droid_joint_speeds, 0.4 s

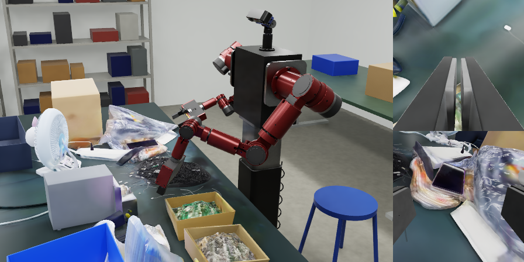R joints 52 -92 78 115 -51 -15 -153, 286 -440 136, 92 -2 -39, 10 -95 29, 78. L joints -124 -97 123 -76 -13 86 2, 569 246 99, 32 -21 -92, -61 -80 -3, 4. Camera 945 1676 884, -32 -88 -34, -94 34 0

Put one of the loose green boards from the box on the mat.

[0.00, 0.00, 0.00, 0.00, 0.00, 0.00, 0.00, 0.01, -0.13, 0.08, 0.00, 0.12, -0.16, 0.28, 0.18, 0.76]
